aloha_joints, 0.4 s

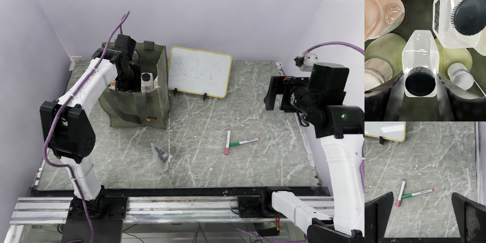R joints 1 59 76 -52 0 0, 280 -301 319, 82 2 -57, 2 -100 0, 88. L joints -14 109 101 -57 -5 -11, 415 205 172, 43 -3 -90, -4 -100 1, 45. Camera -126 34 852, 51 -4 -86, -1 -100 4
[-0.248, 1.902, 1.759, -0.992, -0.093, -0.196, 0.49, 0.015, 1.036, 1.333, -0.914, -0.007, -0.001, 0.97]

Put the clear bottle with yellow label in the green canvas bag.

[-0.242, 1.850, 1.667, -0.961, -0.090, -0.192, 0.00, 0.015, 1.036, 1.333, -0.914, -0.007, -0.001, 0.97]
